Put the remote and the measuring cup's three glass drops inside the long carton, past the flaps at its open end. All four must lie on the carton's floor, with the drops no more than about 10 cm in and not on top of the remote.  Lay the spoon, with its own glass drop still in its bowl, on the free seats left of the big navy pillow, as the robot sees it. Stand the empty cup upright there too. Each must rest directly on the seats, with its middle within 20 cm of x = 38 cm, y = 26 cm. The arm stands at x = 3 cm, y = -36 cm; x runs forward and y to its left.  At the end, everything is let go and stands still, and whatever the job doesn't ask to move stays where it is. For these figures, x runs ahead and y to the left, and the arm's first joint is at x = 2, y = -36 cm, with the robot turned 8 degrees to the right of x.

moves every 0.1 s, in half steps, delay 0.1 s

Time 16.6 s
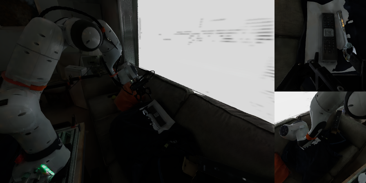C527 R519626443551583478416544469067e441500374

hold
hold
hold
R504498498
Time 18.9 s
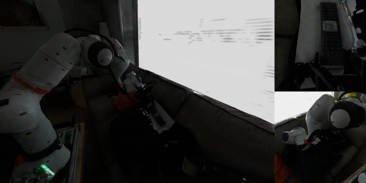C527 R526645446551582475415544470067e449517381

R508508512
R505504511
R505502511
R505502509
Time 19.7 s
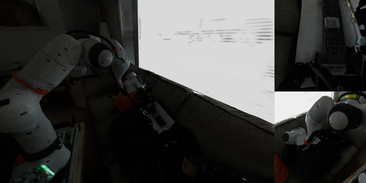C527 R527647447552582477416545470067e449518382

hold
hold
R500500500501500502460
R500500500499500503460
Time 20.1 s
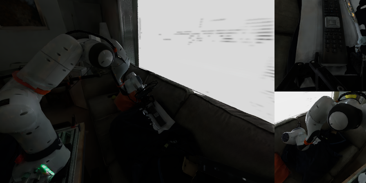C527 R527647448552582477416545470065e449518382

R500500500499500503460
R499500498499500503460
R499500498499500503460
R499500498499500503460
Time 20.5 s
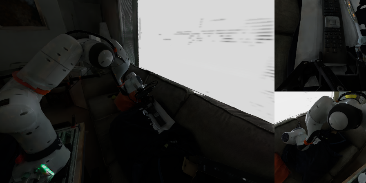C527 R527647448552582477416545470052e449518382

R499500498499500503460
hold
hold
hold
hold
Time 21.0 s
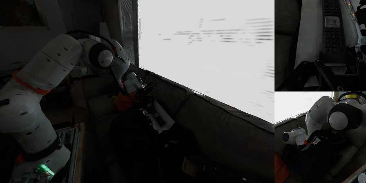C527 R527647448552582477416544469052e449518382

R494482488
R488464477
R489450456494496501490
R487438435488490499490
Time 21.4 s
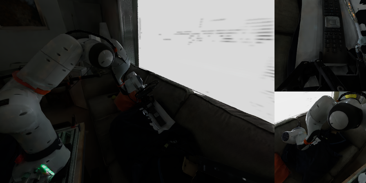C527 R528646447551583477415544469052e449517381

R491438412477482498490
R496442399470474498490
R503450391462468497490
R509456385460464496490
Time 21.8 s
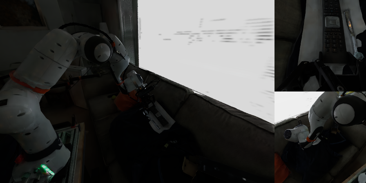C527 R528641438552581474418539458052e448512377

R511458385457462495490
R513458385457460495490
R513458388455460496490
R512456391455460496490
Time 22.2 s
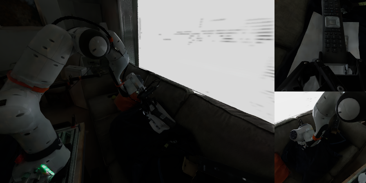C527 R532639422558575468429526435052e448507374

R510456396459462494490
R509458408463466494490
R504460419470472495490
R499464445479480495490
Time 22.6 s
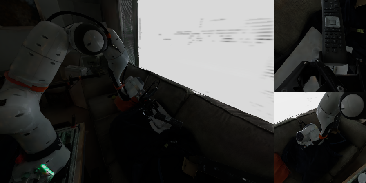C527 R536637409564568464442512420052e447503371

R497464454482484496490
R498466461485484497490
R498468461487484496490
R499468462488486495490
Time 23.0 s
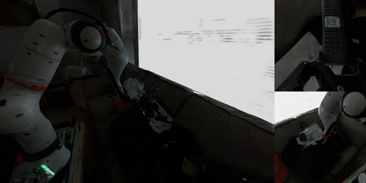C527 R536636405565566464447507416052e446502370

R497470463488488495490
R497470468491488496490
R498470470491490496490
R498470470491490496490
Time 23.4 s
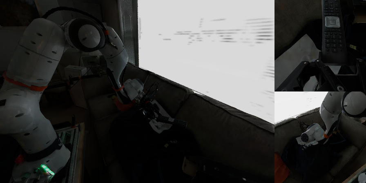C527 R537635401567564463451502413052e446501369

R496472475493492495490
R494474480495494496490
R494474483497494495490
R494474488499496494490
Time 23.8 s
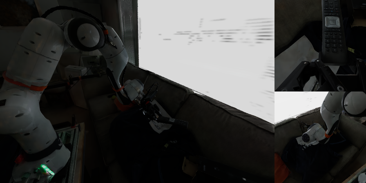C527 R538635400568563463453499412052e445500369

R494474488500496496490
R494474488
R494476488
R494484492
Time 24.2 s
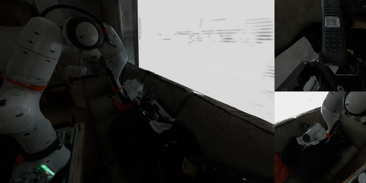C527 R537633399569562464455499411052e445499368

R495492496
hold
R499506503
R501508506
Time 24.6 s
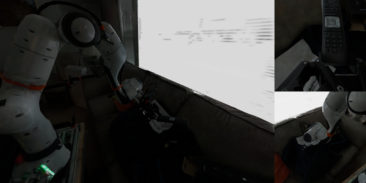C527 R537630397570562464455499411052e443497367

R503506505
R503506505
R503506505
R505506504
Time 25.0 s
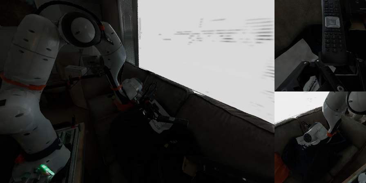C527 R536631397570562464455500411052e443497367

R505504504
R505504504
R505504504
R505504504
R504504503
R503502501
hold
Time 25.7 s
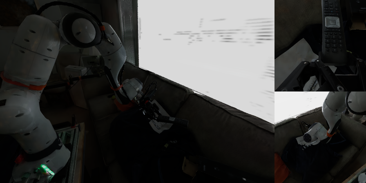C527 R537631398570562465455500411052e443497367

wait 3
R485508474502502504490
R472518449505502509490
R467520440505502511490
R457520425507502514490
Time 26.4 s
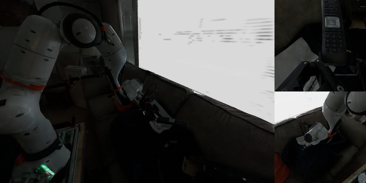C527 R536633396569563465454500411052e444498367

R451516417508504516490
R445512409508504516490
R450502424506502512490
R448502425509502513490
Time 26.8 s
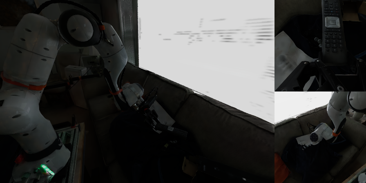C527 R531639385563569466453499412052e445496363

R446504424509502513490
R441508415510504515490
R450504429508504512490
R460510426508504512490
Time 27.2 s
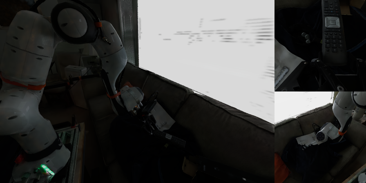C527 R526642374558575467452499412052e445494359

R466516425508502512490
R475510441506502508490
R486514446505502506490
R499518453505502504490
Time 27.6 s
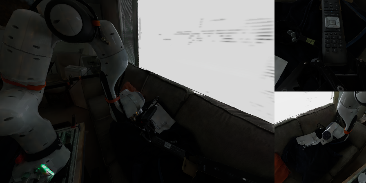C527 R523645364554578469451499413052e447493354

R516522461
R531526464
R544528468
R553528473
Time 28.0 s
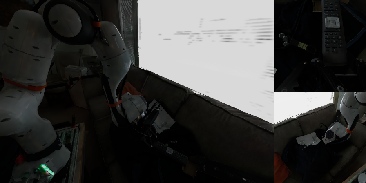C527 R525648358553579469451499413052e449495352

R553528475
R552526478
R548524480500498500490
R546520481
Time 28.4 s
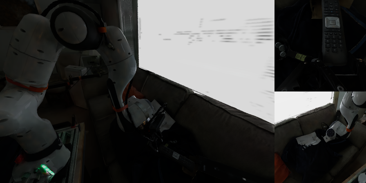C527 R533651353553578468449500414052e454499351

R543518483499496498490
R543516483
R542516481499496498490
R544516480499498498490
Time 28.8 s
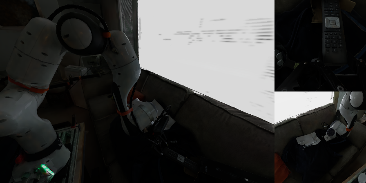C527 R538653350555577468450499413052e457502350

R544516480498498496490
R545516477498500496490
R540518477497500495490
R538516478497500495490
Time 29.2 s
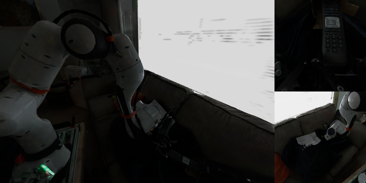C527 R544654348557575467451499413052e459506350

R538516478496500493490
R538514478496500493490
R537512476497502490490
R539512476498502492490
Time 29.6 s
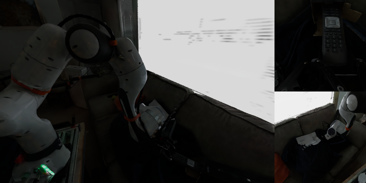C527 R550655344560573466452499412052e462509350

R539510476498502492490
R538510474496502493490
R538508474496502493490
R538508474496500493490
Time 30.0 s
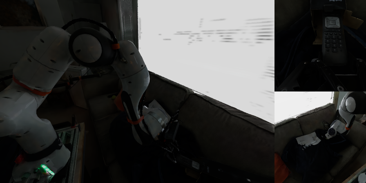C527 R555656342562570465452499412052e463511349

R539506476498500492490
R541506475498502492490
R541508475497502490490
R539512476496500488490
